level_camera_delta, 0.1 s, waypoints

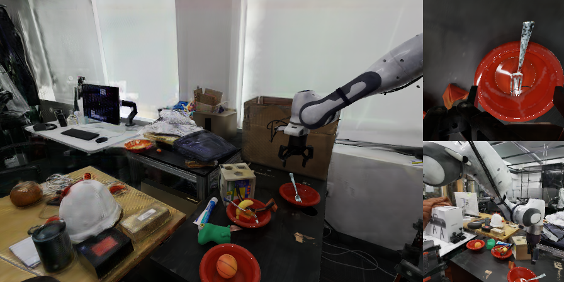R 385 445 853, 0 100 -1, 100 0 -1, 88. Camera 604, 0 35 94, 100 -1 0

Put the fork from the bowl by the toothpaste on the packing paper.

R509521524500500499486
